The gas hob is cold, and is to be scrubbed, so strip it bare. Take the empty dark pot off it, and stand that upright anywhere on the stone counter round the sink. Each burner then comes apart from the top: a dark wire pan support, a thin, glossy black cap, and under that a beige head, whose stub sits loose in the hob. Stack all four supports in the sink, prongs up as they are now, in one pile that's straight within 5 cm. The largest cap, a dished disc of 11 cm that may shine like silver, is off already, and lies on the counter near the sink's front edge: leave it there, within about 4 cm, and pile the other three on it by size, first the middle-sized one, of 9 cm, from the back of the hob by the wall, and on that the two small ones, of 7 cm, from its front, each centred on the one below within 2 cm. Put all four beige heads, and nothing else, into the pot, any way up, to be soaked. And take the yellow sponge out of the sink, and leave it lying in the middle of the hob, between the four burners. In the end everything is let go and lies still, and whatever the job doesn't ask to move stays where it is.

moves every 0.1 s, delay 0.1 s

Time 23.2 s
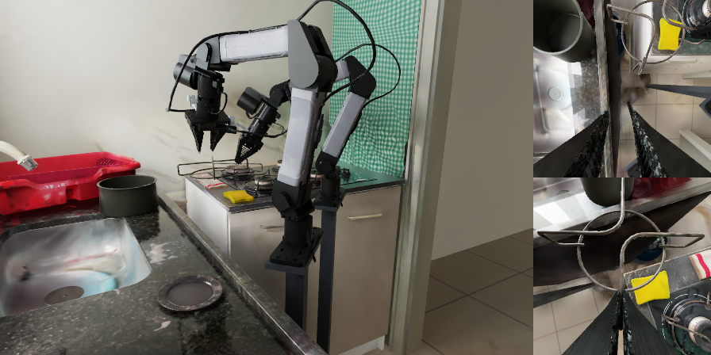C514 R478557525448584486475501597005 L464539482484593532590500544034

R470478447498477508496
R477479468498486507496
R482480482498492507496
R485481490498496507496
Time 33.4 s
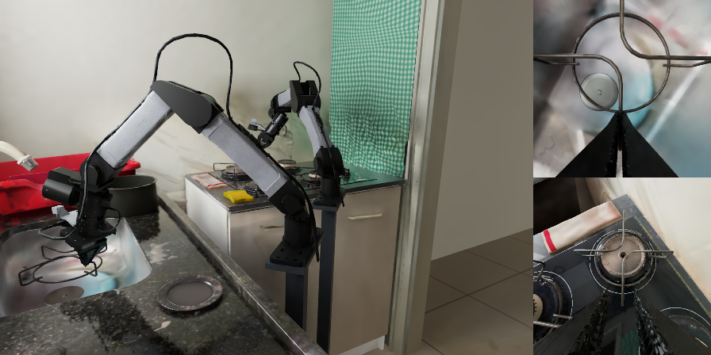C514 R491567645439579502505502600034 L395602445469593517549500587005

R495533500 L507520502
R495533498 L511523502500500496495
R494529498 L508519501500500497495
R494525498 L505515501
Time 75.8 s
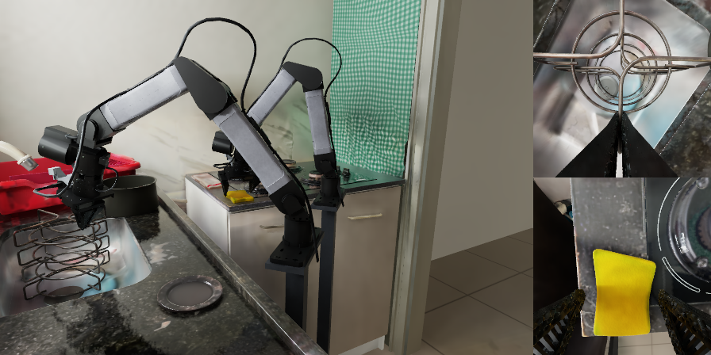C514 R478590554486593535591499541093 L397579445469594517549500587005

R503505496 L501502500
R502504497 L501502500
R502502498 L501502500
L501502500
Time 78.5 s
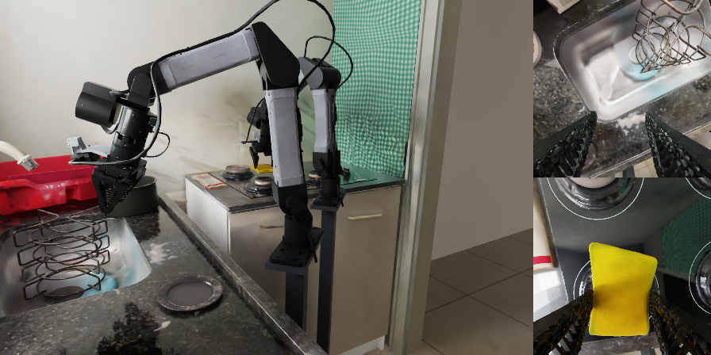C514 R503576602491594533595498532069 L429557418466594499492499600068

R524496572501493501490 L559486443497470503512
R523498572502494502490 L561488444497471502508
R517512553501494502490 L561490445498472502512
R511525537501495502490 L560490447498472502508
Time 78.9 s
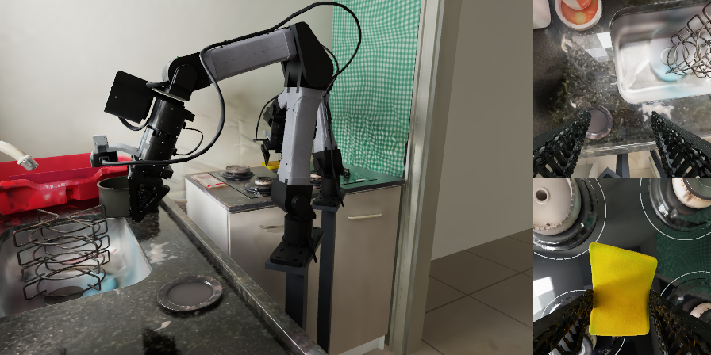C514 R514579628491594533595498532069 L450554396467593484456499590086

R501527519500495502490 L551491457498477501508
R497523509500496502490 L541493467498482501500
R496515505501497502490 L524495483498491501500
R498515502 L513496495498496501500
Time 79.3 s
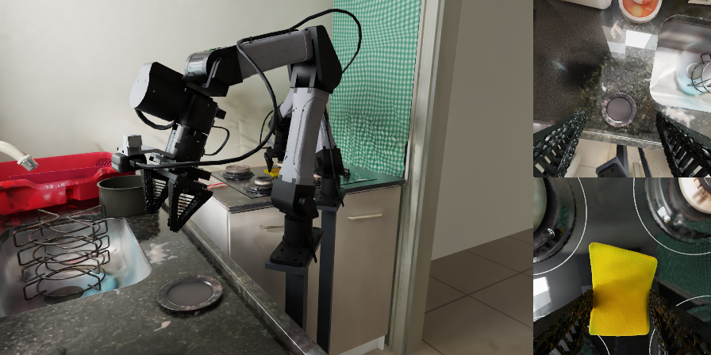C514 R514587634488593534593499536069 L464552382471593476436499577093

R500513497 L506496501
R501509496 L506496502
R500503497 L505496502
R500501499 L505496501
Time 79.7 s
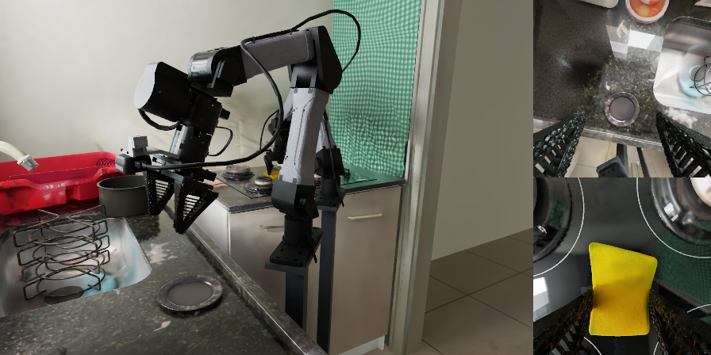C514 R515590633489594533593499536069 L464552383471593476435499576093

R500501498 L504497500
L503499500
hold
hold
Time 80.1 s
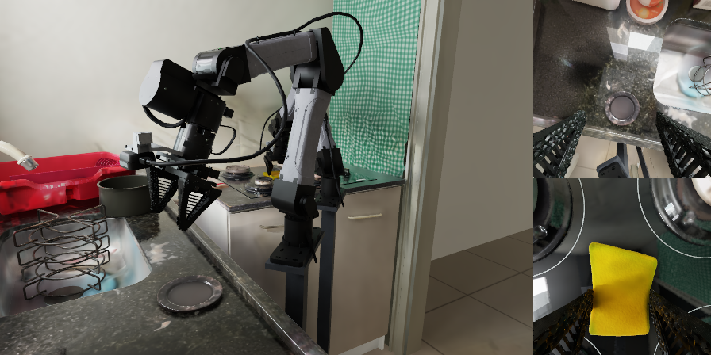C514 R514590633488593533593499536069 L465551383470592475435499576093

hold
hold
hold
R500500499499500500526 L510500489500496499500
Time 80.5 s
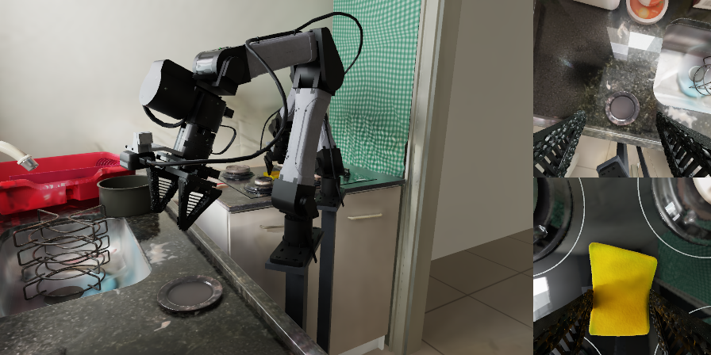C514 R514590633487593533593500536069 L465551383470592475435499576093

R500500499500500500526 L520500479500492499500
R497487507503500501517 L535500464501485499500
R495473515507501502500 L544500454501482500500
R495461516508501502500 L549500449502479500500
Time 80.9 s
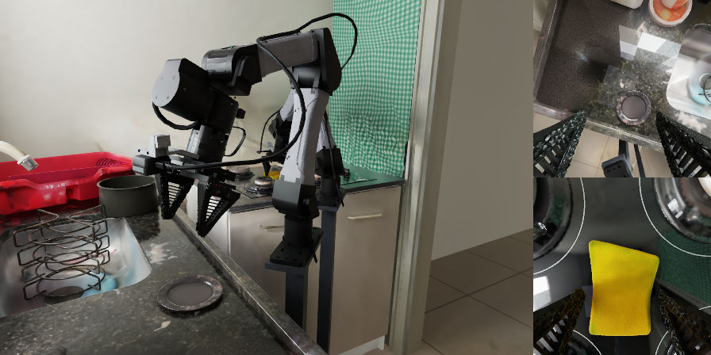C514 R514591633487594533593500537093 L475551374475592471425501566093

R495451516508501502500 L549499447502480500500
R505443518509505502500 L549496447501480502500
R514439521510509502500 L551496448501480502500
R528454539513512503500 L552498450501479502500
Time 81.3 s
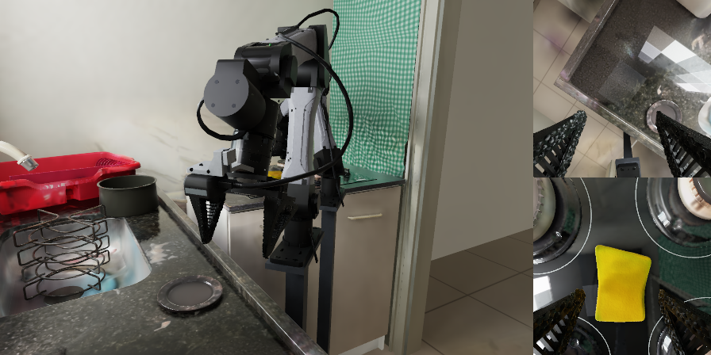C514 R516582634487593533594500535094 L499553356488594467408502539093

R538470556515514504500 L553499451501479502500
R539487559515514503500 L556500453500479502500
R534502553512511502500 L559500453500478502500
R518518536506506501500 L562501455500477502500
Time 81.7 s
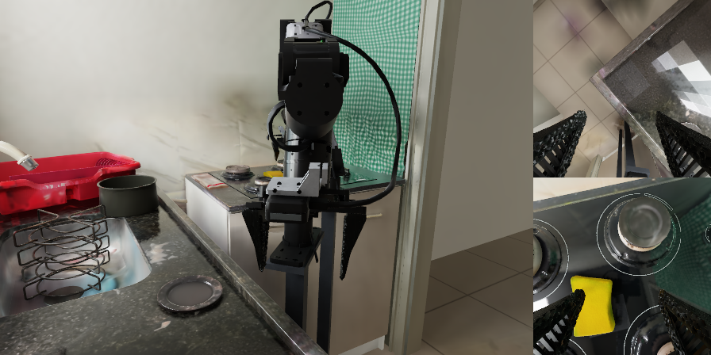C514 R528577650489587549598500521094 L520554342497594467401502514093

R507523527503503500500 L564502456500476502500
R498511529503502500500 L565504459500476502500
R494500534503501500500 L565504460500475501500
R494491535504501500500 L555504466500478501500
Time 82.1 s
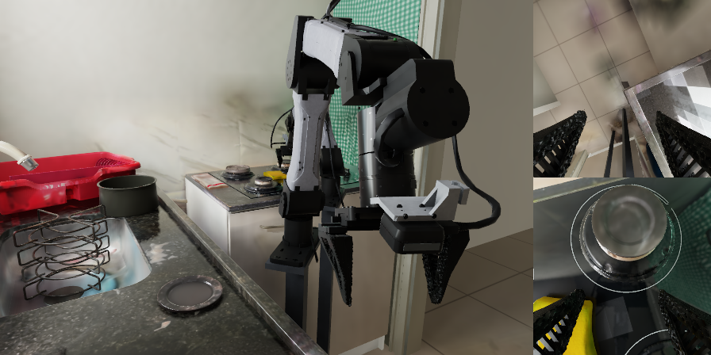C514 R530586657490587548598500519094 L542556329504595468401500488093

R495490531504501500500 L545504471500482501500
R498493520 L525502480499488501500
R499495513 L511501486499493500500
R500496508 L502500491499496500500
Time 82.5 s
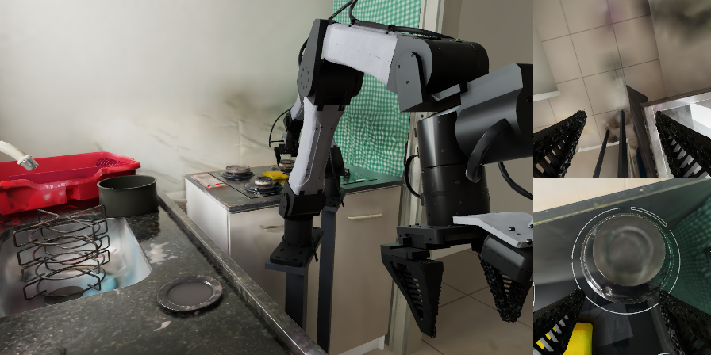C514 R529585663490586550598500519094 L553557324509595470403501474093

R500495508 L501500491
R500495508 L500501491
R500495508 L500501491
R500496506 L500502493
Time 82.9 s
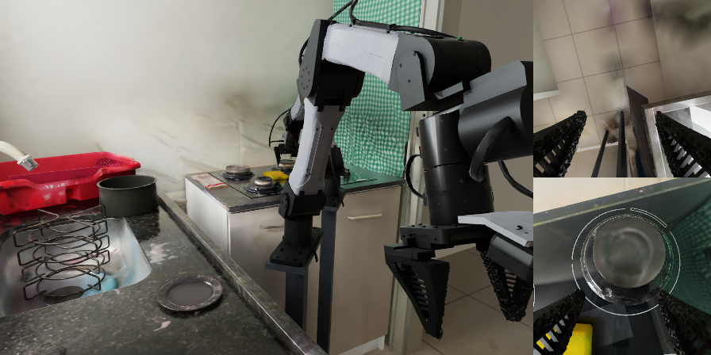C514 R528584663490586551598500519094 L554556323510595469404501473093

R501497503 L500502496
R501499502 L500501498
hold
hold
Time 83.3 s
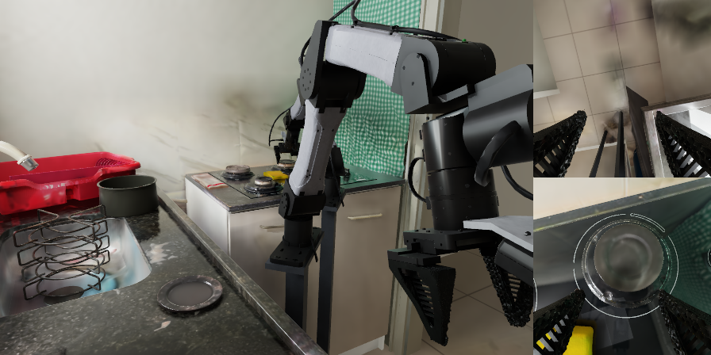C514 R528584665490585551598500519094 L554557322510595470404500471093

hold
hold
R502500508
R502500517
R502500522
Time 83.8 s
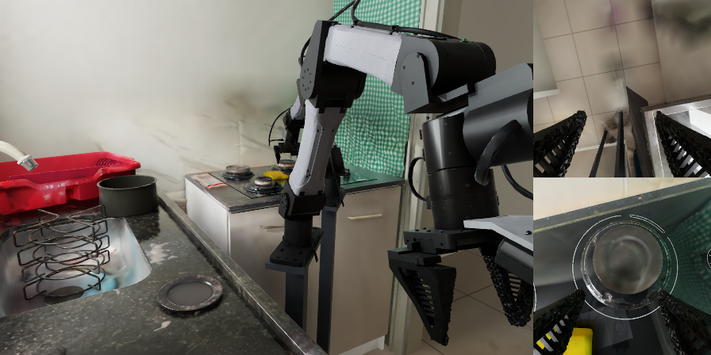C514 R528584667490585551598500519094 L554557322510595469404500471093

R501500521
R499500518
R497499517
R498500514
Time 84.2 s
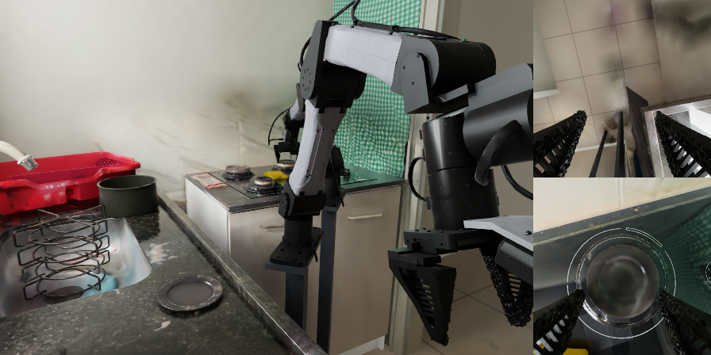C514 R528584674491585551598500518094 L554557322510595469404500471093

R498500511
R499500506
R500500503
hold
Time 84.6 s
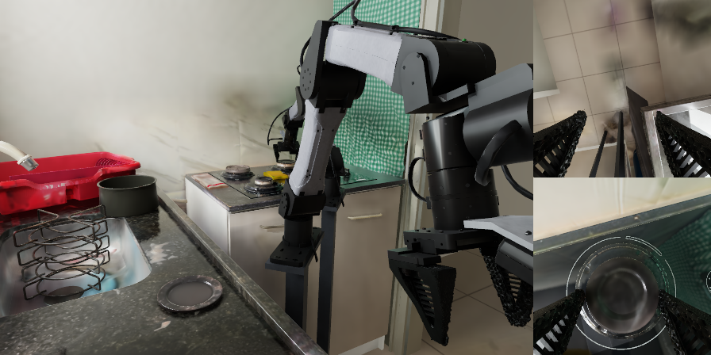C514 R528584676491585551598500518094 L554557322510595469404500471093

hold
hold
hold
R500501500500499500483
R500501500500499500483
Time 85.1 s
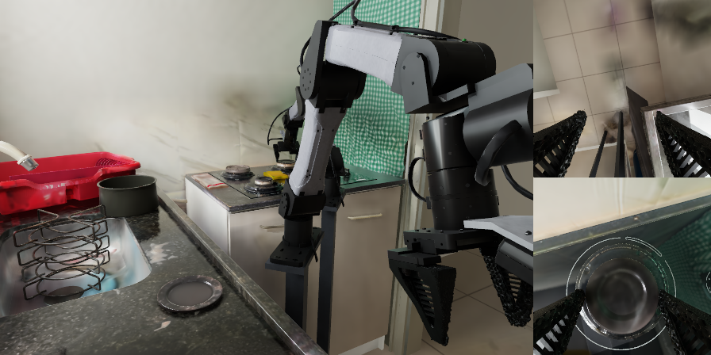C514 R528584677491585552598500518090 L554557322510595469404500471093

R499501499500499500487
R499501499500499500488
R499501499499500500488
hold
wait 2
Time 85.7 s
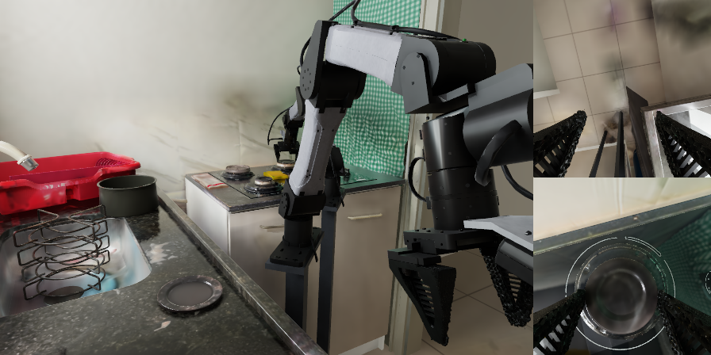C514 R528584677491585551598500518090 L554557322510595469404500471093

hold
R499486506503500501490
R497472513507500501490
R495455511509495501490
R494441507509490501490
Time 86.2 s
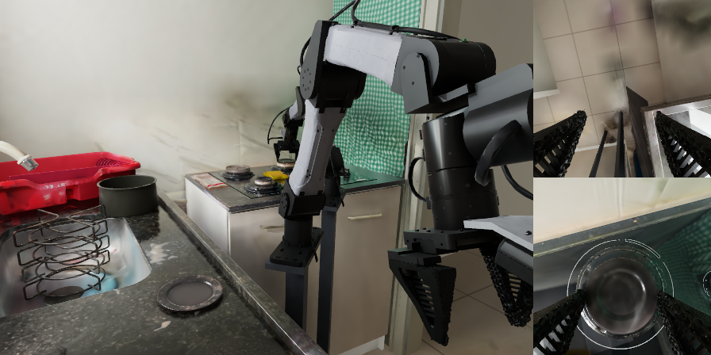C514 R528582678491585552598500518090 L554557322510595469404500471093

R486446474505482501490
R478445449504477502490
R471450429504474502490
R465458425505473503490
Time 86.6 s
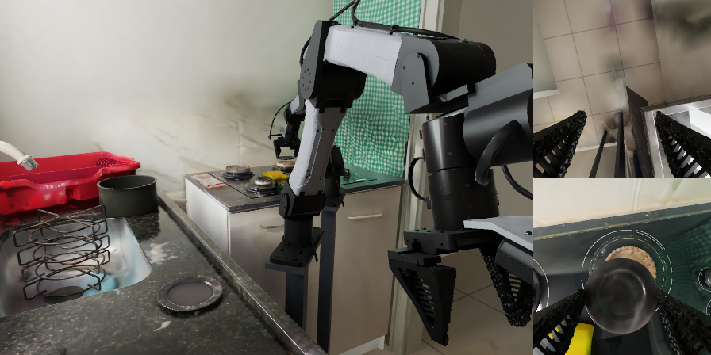C514 R526575664483587546594500535090 L554557322510595469404500471093

R459471421504473503490
R456480419503472504490
R457481419504473504490
R460479421505474504490
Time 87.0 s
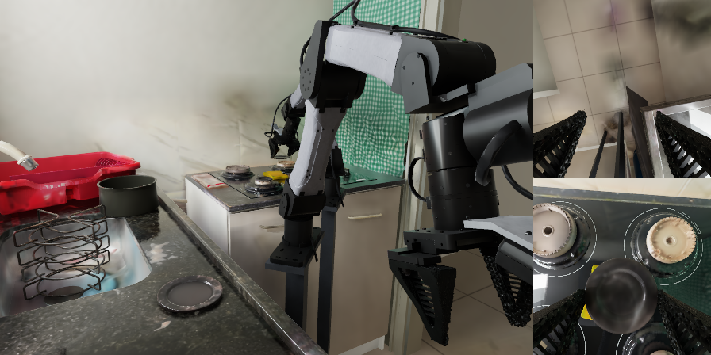C514 R517572637471588538581502558090 L554557322510595469404500471093

R460478422505474505490
R461480422505474505490
R462483422505474505490
R463485422504475505490
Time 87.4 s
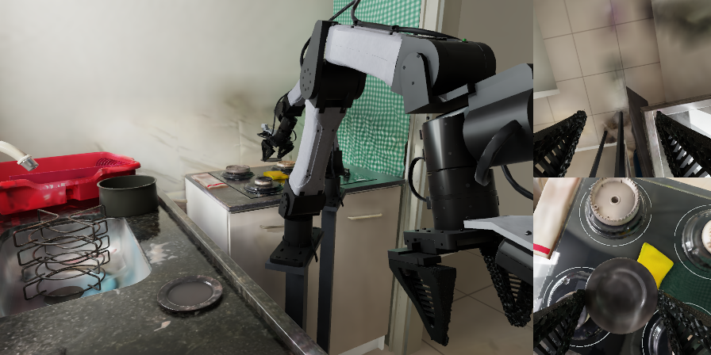C514 R507570615462588530566503575090 L554557322510595469404500471093

R464486422504475506490
R466488420503476506490
R468490419502476505490
R469491418501477505490
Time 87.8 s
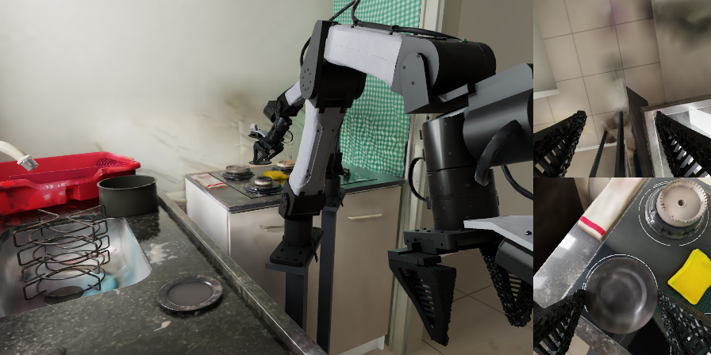C514 R495568587453586519541502591090 L554557322510595469404500471093

R473493418501478504490
R476494417500479504490
R480495419499481503490
R483497420499482503490
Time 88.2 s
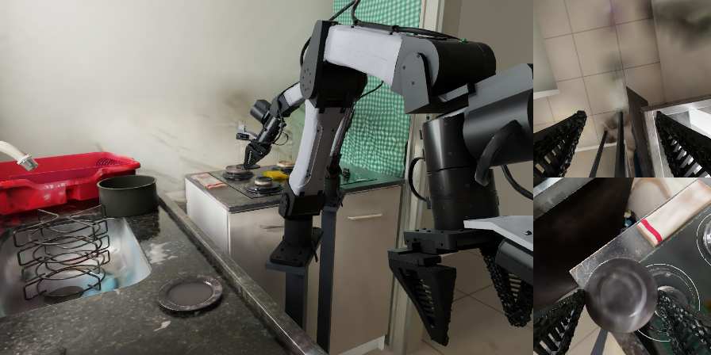C514 R485567559447585505512502599090 L554557322510595469404500471093

R486498421499483502490
R488498421499484503490
R488496423500484503490
R489496424499485504490
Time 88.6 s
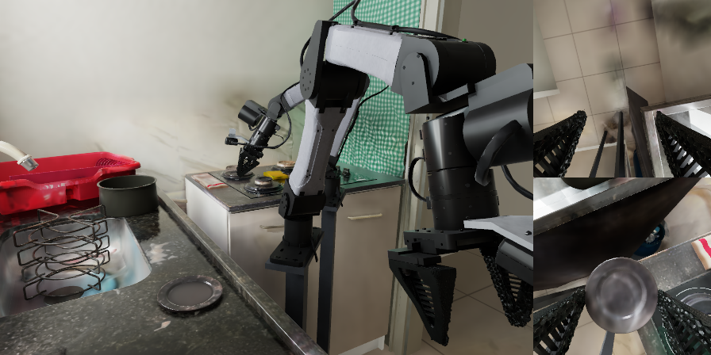C514 R480567535448585492488502599090 L554557322510595469404500471093

R490496424499485504490
R490497424499485503490
R490496423499484502490
R486490422498484504490
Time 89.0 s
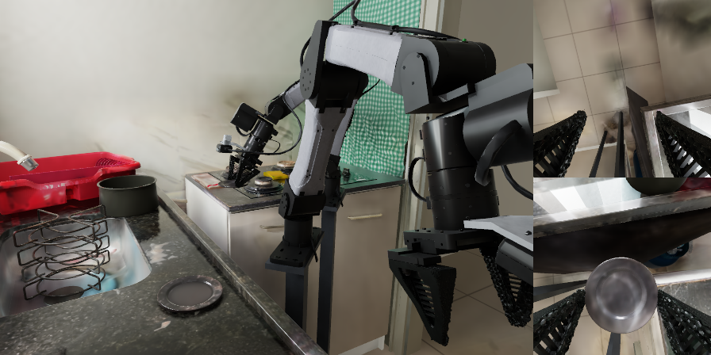C514 R478569508452585480464502593090 L554557322510595469404500471093

R486488421498484505490
R487488420497484505490
R488489419497483505490
R489489418497482505490
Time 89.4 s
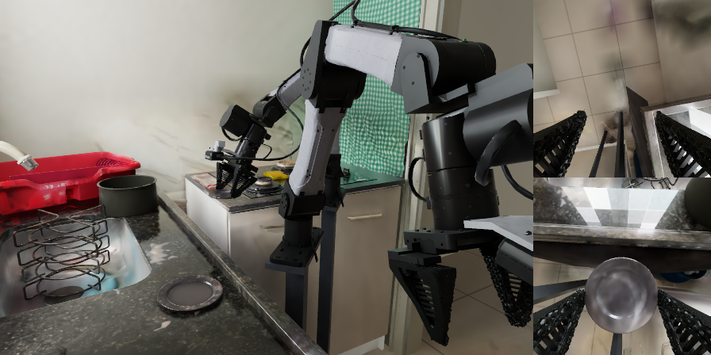C514 R474570478458585468442502581090 L554557322510595469404500471093

R490489417497481504490
R490489416497481504490
R492488416497479504490
R496490415497478503490
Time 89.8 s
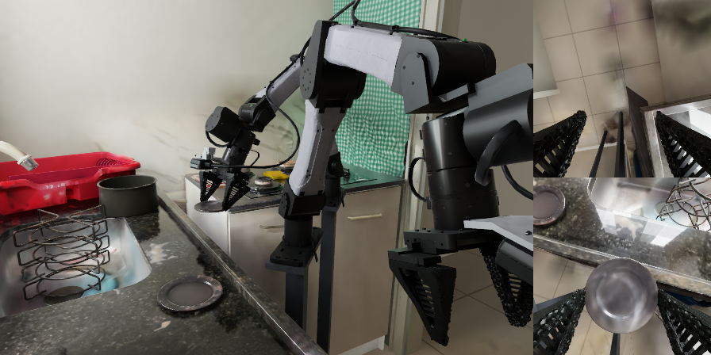C514 R470570452464584460427501568090 L554557322510595469404500471093

R498490415497477503490
R498490415496476503490
R500489428496479502490
R502488440496482502490
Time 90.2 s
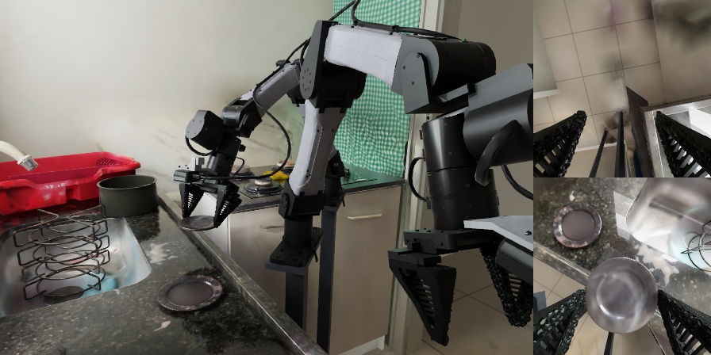C514 R467571426473584453413500550090 L554557322510595469404500471093

R505488463496488502490
R506487477496493502490
R507488488497496501490
R506488489497497501490
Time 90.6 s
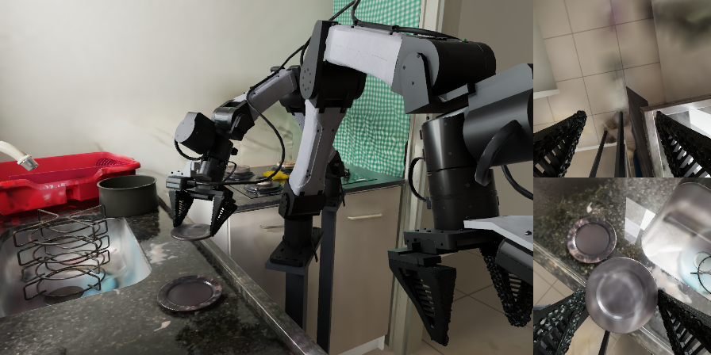C514 R466571420476584451410500543090 L554557322510595469404500471093

R506490490497497501490
R507491490497497501490
R506492491497497501490
R504492493497498501490
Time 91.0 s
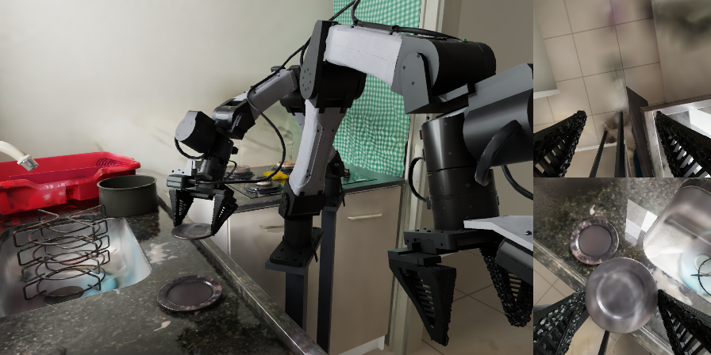C514 R468570418478584450409500541090 L554557322510595469404500471093

R501492496
R498492498
R498494499
R498494500
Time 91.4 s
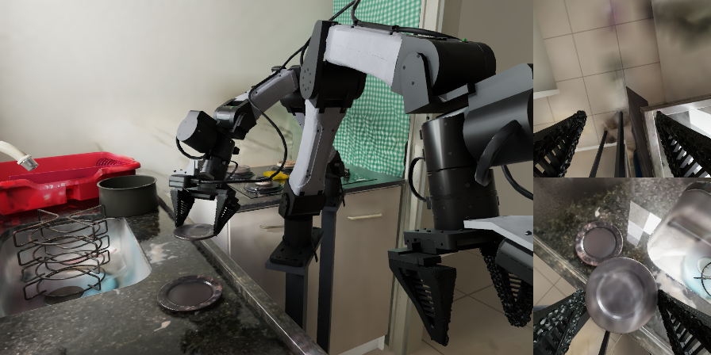C514 R468570417478583449409501541090 L554557322510595469404500471093

R499494500
R499495501
R499495501
R499495501
R499495501
R500495501
R500496501
R500496501
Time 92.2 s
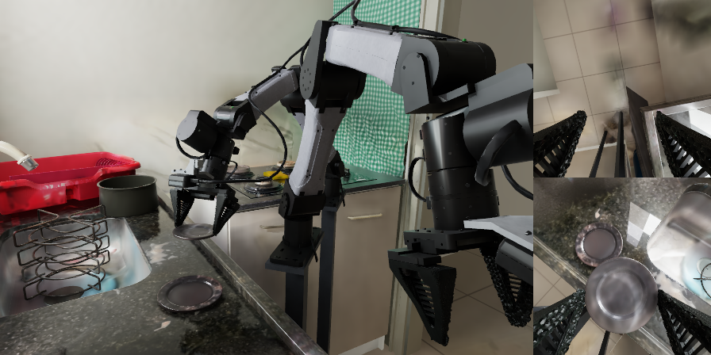C514 R468570417478583449409501541090 L554557322510595469404500471093

R500497501
hold
R500502501
R500503501
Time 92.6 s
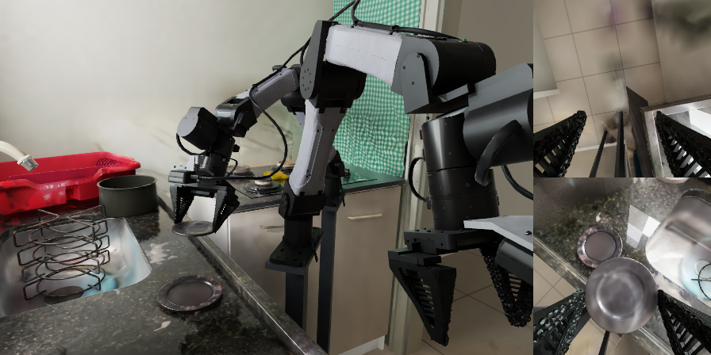C514 R468568417477582448409500541090 L554557322510595469404500471093

R500503501
R500502501
R500502501
R501502501
R501502501
R500502501
R501505486
R502508471
R502512453499500501490
R505526444500500500490
R507537445501501498490
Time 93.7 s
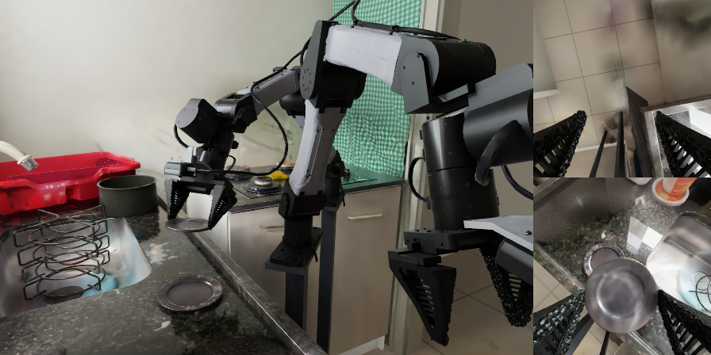C514 R468564404475578443408499538090 L554557322510595469404500471093

R504538446501502498490
R504539463503503497490
R505541479506504497490
R505543494507504496490
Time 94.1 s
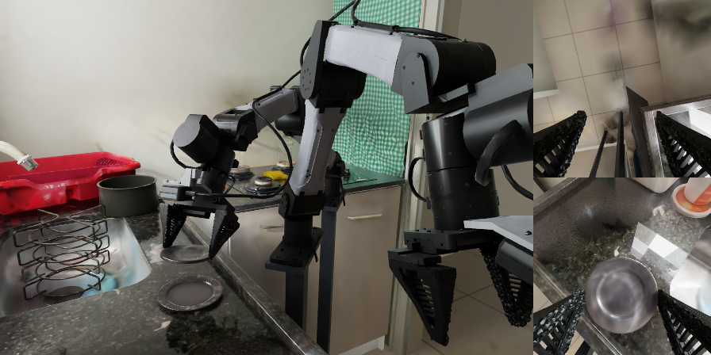C514 R470570390477578442407500537090 L554557322510595469404500471093

R502543498507503497490
R502542501506503497490
R502542501505502497490
R501534499503502499490
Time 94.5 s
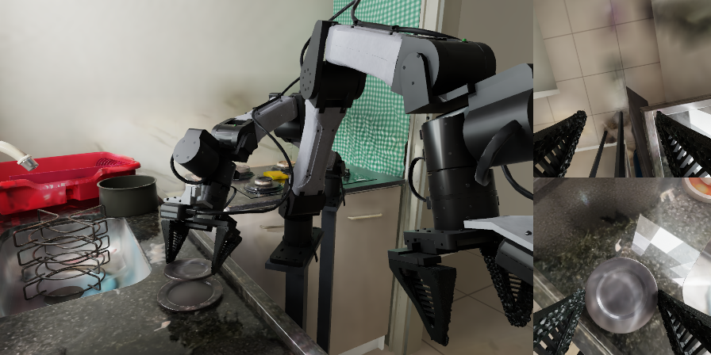C514 R471576389478580445408501538090 L554557322510595469404500471093

R500531498503502499490
R502532501504502498490
R502531501504502498490
R503531501505502498490
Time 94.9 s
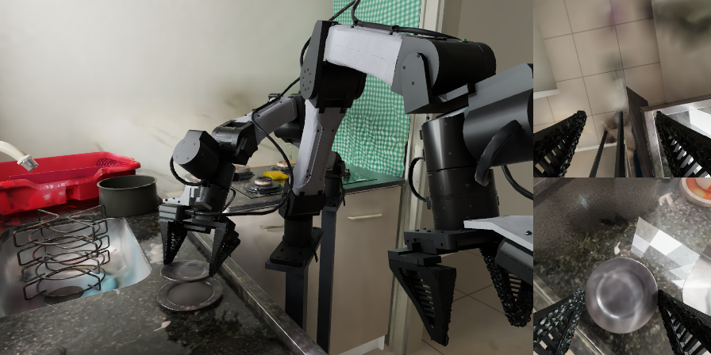C514 R470576388477579443408500538090 L554557322510595469404500471093

R504533502505502497490
R504532502505502497490
R504532502505502497490
R504528502505501498490
